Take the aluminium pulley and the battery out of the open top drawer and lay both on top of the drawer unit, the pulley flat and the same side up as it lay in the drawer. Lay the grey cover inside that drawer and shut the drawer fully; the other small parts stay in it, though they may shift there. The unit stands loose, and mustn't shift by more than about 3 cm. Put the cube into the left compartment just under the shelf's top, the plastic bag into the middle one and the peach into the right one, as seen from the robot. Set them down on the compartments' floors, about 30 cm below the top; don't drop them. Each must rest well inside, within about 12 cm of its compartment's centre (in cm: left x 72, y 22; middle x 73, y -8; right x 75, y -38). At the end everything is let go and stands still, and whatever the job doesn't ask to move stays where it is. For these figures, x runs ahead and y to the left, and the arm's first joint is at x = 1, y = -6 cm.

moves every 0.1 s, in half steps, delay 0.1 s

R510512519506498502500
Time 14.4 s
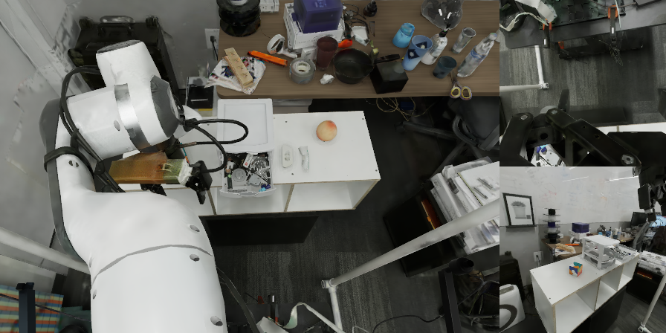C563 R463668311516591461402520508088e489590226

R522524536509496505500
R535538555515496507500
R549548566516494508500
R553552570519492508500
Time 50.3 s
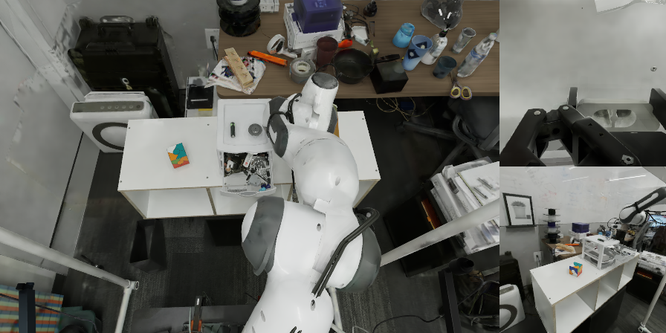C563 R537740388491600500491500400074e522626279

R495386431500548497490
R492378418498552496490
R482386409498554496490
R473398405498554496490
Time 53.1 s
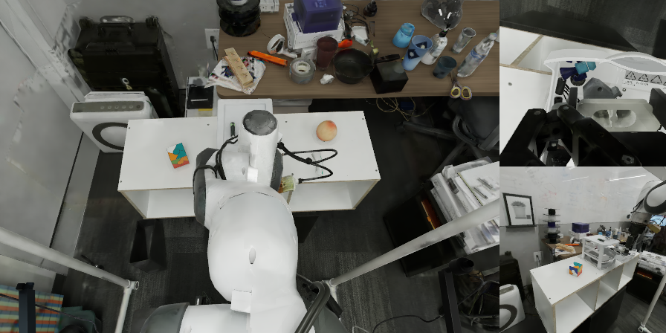C563 R501720348497600507403499477074e498593242

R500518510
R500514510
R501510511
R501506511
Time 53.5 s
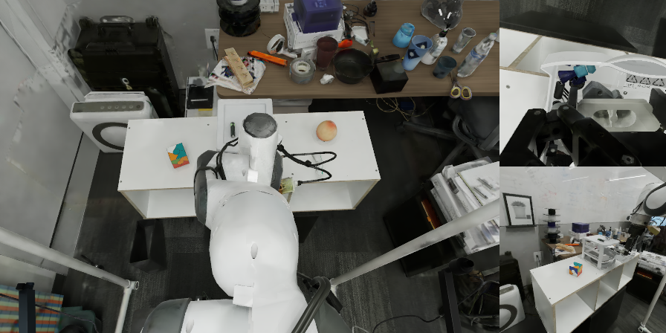C563 R501722348497600507403498478074e498594243

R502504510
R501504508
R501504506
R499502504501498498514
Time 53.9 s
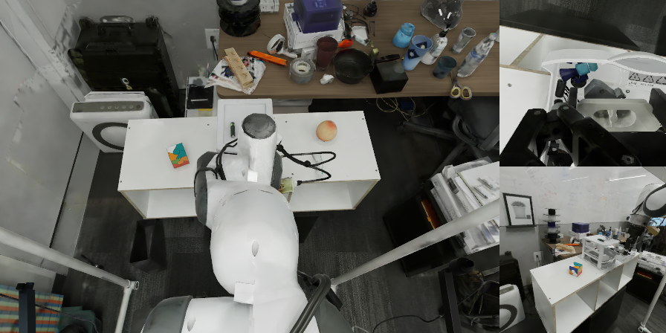C563 R501722349498600508402499478074e498594243

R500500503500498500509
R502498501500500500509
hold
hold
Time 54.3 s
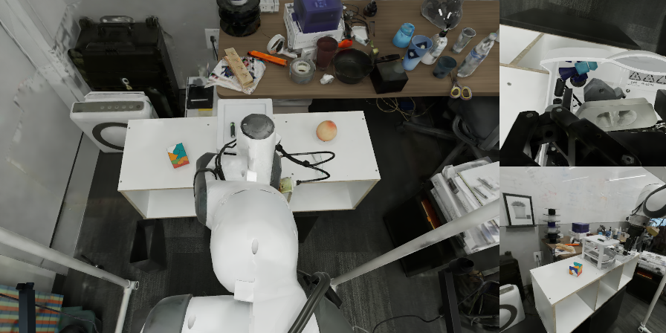C563 R501722349498600509403500478082e498594244

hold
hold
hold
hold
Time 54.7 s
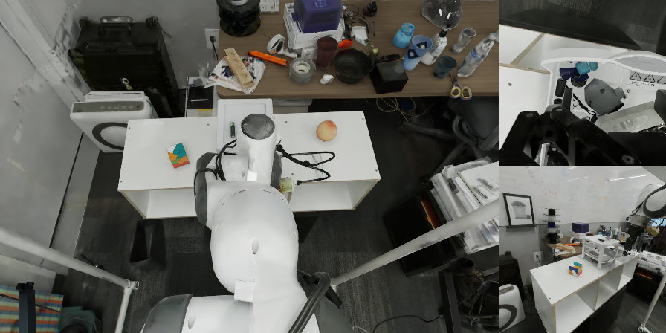C563 R501722349498600509402500478082e498594244

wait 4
R500474497
R500448497
R497420469504506501500
R494400438510514503500
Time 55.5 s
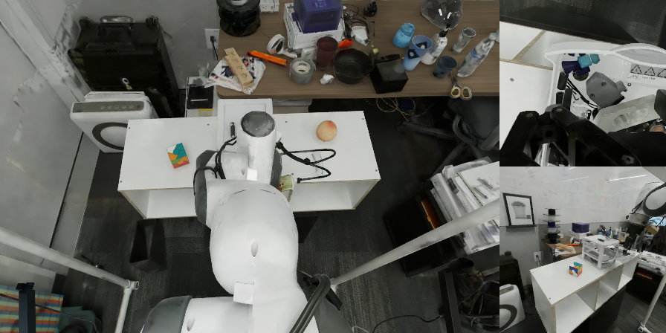C563 R501720350498600510402500478082e498593242

R490416406515522504500
R489444379519526505500
R489472379517526504500
R492518400514520501460
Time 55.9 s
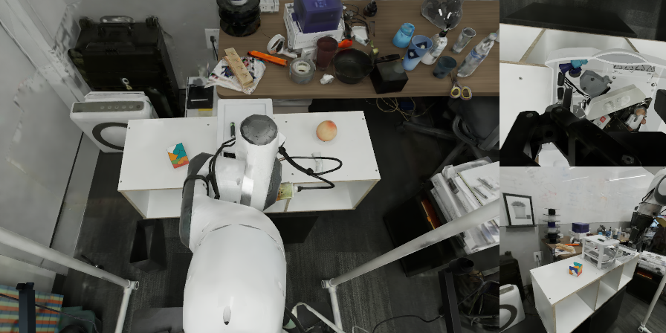C563 R500708343497599517401499487082e493590228

R494554422513514500460
R496570445510508500460
R497566466507506501460
R497554485506504499460
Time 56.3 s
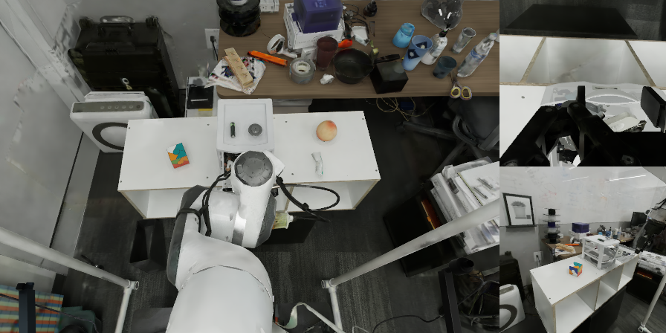C563 R499714332499597522400500493055e490589219

R496534505504504501460
R495520519502504501460
R493510533502504501469
R495504547502502501479
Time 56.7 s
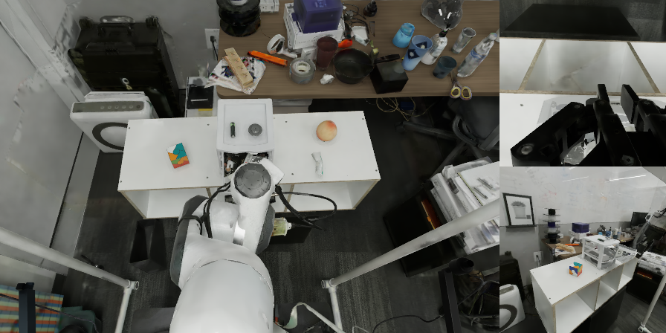C563 R499719332499597524400500494016e490590222

R495502569500502500488
R497502586
R498502597
R498504602
